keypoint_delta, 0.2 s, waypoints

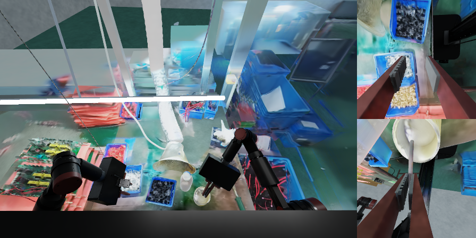R 115 682 151, -45 69 -57, 87 21 -44, 5. L -211 647 159, 31 95 -1, -3 1 -100, 30. Base. Camera 817, 0 77 64, 100 0 0

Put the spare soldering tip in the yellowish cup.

R500528500505501497496499501 L500500500500500496500500505 B500500500
